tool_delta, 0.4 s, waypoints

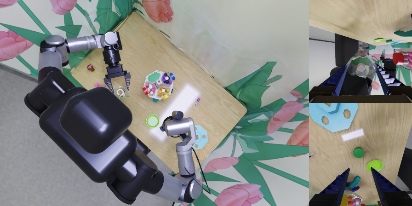R 86 1150 40, -5 100 7, -79 0 -61, 68. L -188 1105 213, 21 42 -89, 98 -2 22, 82. Camera 1235, 0 99 13, 100 0 0

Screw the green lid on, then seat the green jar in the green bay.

R518496518500508501501 L500500500500500500460
